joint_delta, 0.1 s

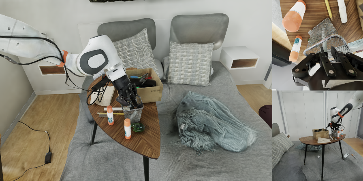R joints -3 34 -3 -89 -30 136 71, 764 -139 91, 27 -39 -88, 84 55 1, 28. Camera 462 -728 652, 38 72 -58, 88 -47 0

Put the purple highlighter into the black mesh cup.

R500491500490500502500499
